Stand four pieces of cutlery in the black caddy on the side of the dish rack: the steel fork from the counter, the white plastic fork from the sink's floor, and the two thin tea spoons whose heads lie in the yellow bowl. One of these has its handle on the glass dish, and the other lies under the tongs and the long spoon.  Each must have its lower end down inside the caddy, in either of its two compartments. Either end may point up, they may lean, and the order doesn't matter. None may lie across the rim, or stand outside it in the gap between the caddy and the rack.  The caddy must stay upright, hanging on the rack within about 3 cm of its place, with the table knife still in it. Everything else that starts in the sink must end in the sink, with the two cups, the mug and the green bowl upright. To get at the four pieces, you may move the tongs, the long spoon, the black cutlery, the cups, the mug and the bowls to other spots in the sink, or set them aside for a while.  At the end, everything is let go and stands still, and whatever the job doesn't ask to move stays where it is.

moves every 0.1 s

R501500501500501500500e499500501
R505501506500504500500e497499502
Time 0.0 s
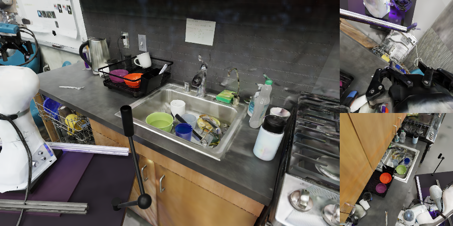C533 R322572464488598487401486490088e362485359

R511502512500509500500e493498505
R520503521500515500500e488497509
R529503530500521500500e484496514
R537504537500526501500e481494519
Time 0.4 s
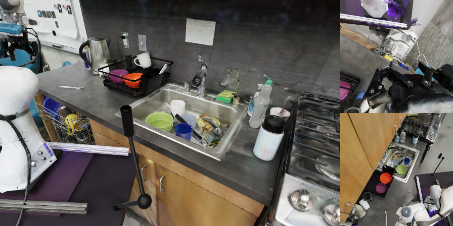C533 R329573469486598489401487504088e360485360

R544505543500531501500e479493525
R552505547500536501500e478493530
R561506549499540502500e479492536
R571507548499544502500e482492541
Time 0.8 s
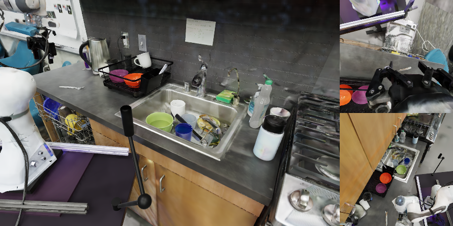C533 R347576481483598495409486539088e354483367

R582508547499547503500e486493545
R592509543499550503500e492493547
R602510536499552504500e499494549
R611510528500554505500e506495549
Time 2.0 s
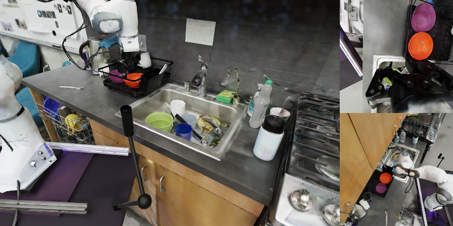C533 R455589472490596527552482584088e368481396

R609512428506555507500e546506500
R600512420507553507500e544506494
R591512415507550506500e541507489
R580511413508547506500e538507485
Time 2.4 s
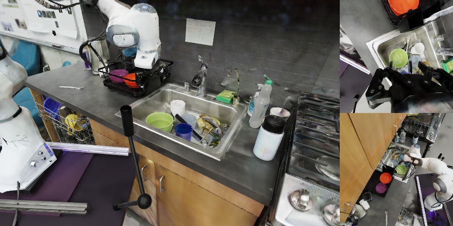C533 R485594444502594534588482544088e379483394

R570510414508543505500e534508482
R559508418507540504500e529507479
R550506425507536503500e525507477
R540504436507531503500e520506478
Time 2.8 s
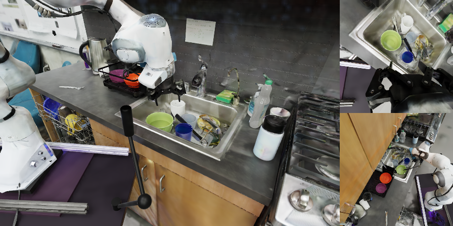C533 R501597416512592536599485505088e387484388

R532503449507525502500e516506481
R524501463506520501500e512505485
R518499479504514500500e508503490
R512497493503509500500e505502495
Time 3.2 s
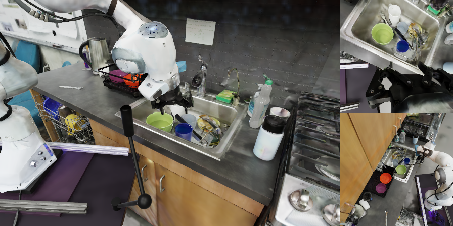C533 R507599403518591537598486487088e390486384

R509496502502505500500
R507495505502503500500
R506496504502502499500
R506496503
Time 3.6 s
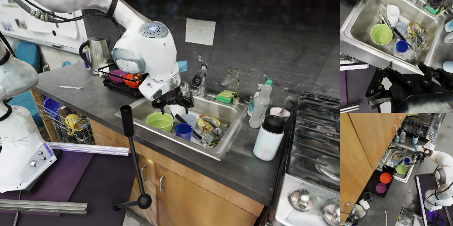C533 R507599403518591537598486485088e391486383

R506496502
R505497502
R504498501
R502500500
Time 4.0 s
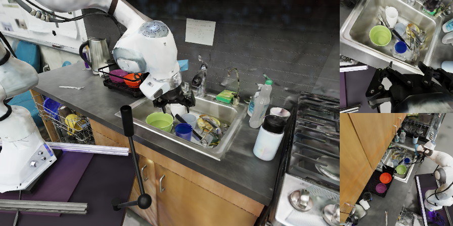C533 R509598404519590538598486483088e391486383

hold
hold
hold
hold
hold
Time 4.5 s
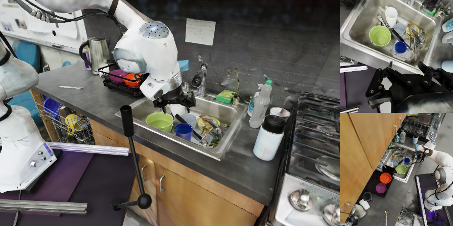C533 R509598403520590538598486483088e391486383

R504503501499499499485
R509506502497498498485
R519513504495495496476
R526520505493493495487
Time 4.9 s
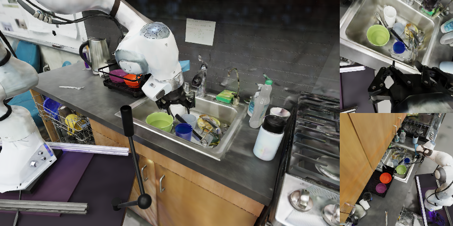C533 R512599404522591536597483485068e394487382

R536528508491490493476
R543534510490488492485
R548538511489487492476
R551540510488487491484
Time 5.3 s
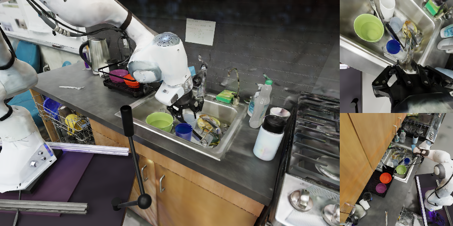C533 R523607407526592530596473498041e404493380

R553540509488488491479
R554540508488488490488
R553539509488488490484
R553538509487488490494
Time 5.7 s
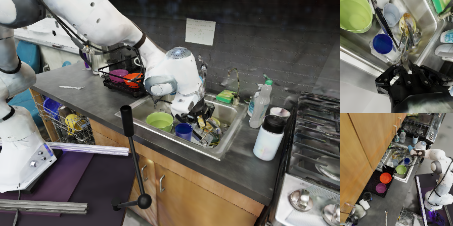C533 R537618410533591524592464512022e417503380

R549538510488489492495
R546537511489490493500
R539535512491492494500
R534534511493494495500
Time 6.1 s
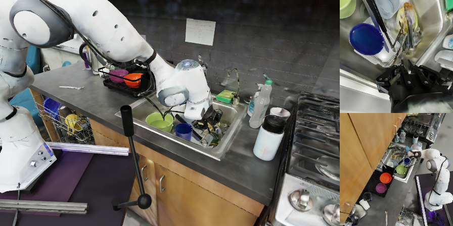C533 R548629414537591521588459522019e427514384

R527531511494496497500
R522529510495497498500
R518523509496498498500
R515519507496498499500
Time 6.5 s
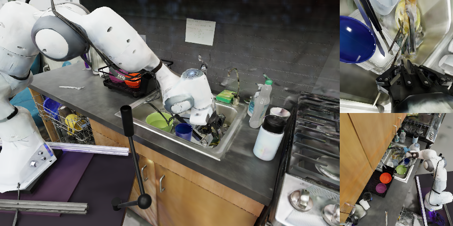C533 R554637418538590520588458524019e433522386

R512514505496498499500
R509510503496498499500
R506506501496499499500
R504504499495499499500
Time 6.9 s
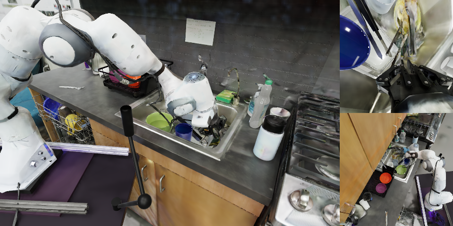C533 R556640419538590521587458524019e435525387

R503502498495499499500
R502501498495498499500
R501501499496498499500
R501502498496498500500
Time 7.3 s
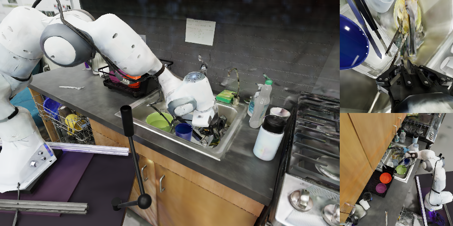C533 R556640419538590519587458525019e435525388

R501502499497499500500
hold
hold
hold
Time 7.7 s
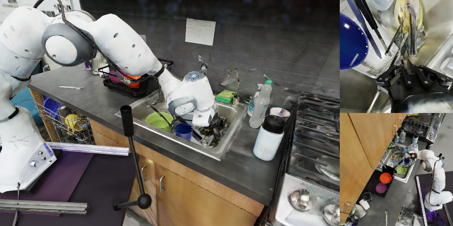C533 R557640419539591518587458527019e435526389

hold
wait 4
R499501500
R500503501
R501505501
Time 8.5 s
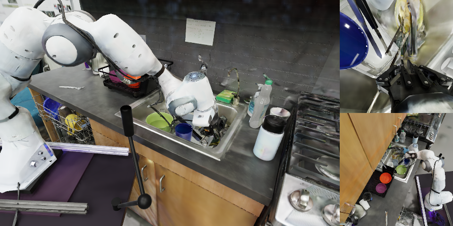C533 R556641419538591517587458527019e435526389

R503508502
R504511503
R506513505
R507514506
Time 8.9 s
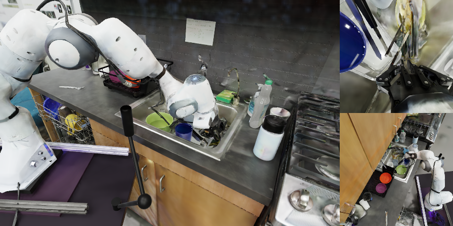C533 R557644419538591518587459527019e436528389

R508514506
R508513505
R507511504
R506509503
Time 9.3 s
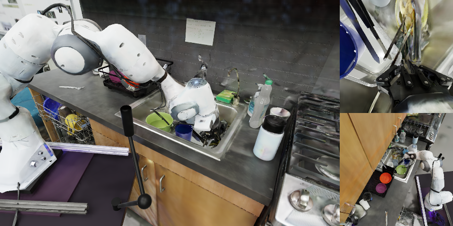C533 R559647421538591518587458527019e438532390

R505507502
R504505501
R502503501
R501502501
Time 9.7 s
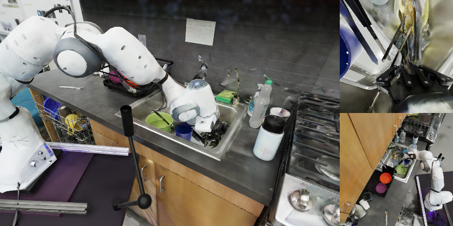C533 R560649421538591518587458527019e438534390

hold
hold
R500501500499500500481
R500501500499500500481
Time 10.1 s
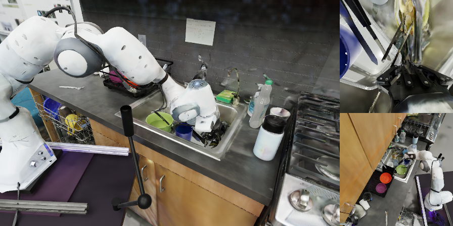C533 R560649421538591517587458527012e438534391

R500501500500500500485
R500500500500500500492
R500499500500500500493
R500499499500500500493
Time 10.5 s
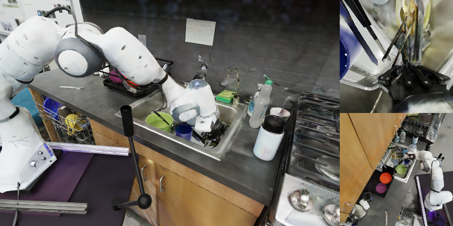C533 R560649421538591517587458527008e438534391

R500499499
R500499500
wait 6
R499498499
R498496498
R496493495497501500493
R494489492496503499493
R490484488492506499493
R485480486490508499493
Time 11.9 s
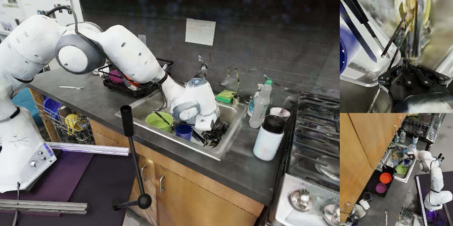C533 R560647419540591512587459526007e437533394

R479477482488511500493
R475476479487513500493
R472474474487514501493
R471473470487514502493
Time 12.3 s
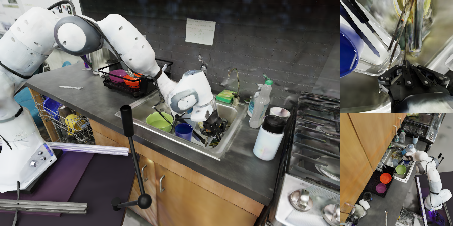C533 R558641414541591494590461520007e433527404

R470472466488513504493
R470471463490513504493
R470470461491512505493
R469471460492512505493
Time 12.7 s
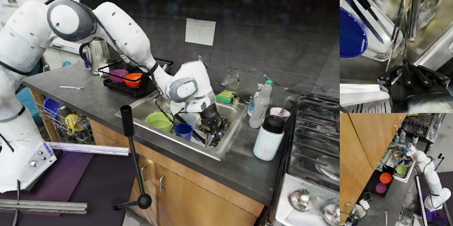C533 R553633404536591478593466513007e428521410

R470469461493512505493
R471468463494512505493
R500500500500500500493
R500500500500500500493
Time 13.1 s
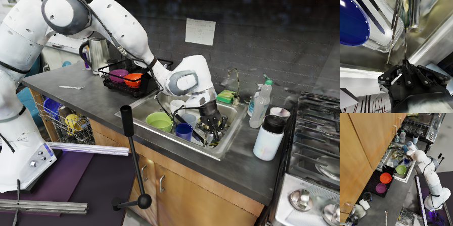C533 R551628399533590472595468508007e426518411

R503506505
R501508503
R501507503
R502505503
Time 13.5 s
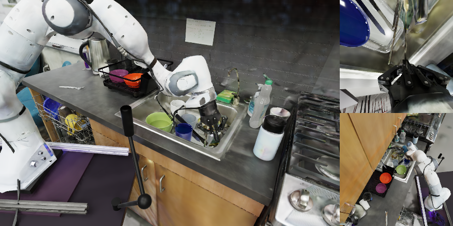C533 R551629399532590472595468508007e426518411

R502505503
R502504503
R502504503
R501504503
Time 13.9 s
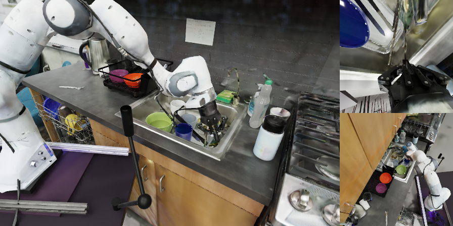C533 R551629400533590472594468509007e426518411

R501503501
hold
hold
hold
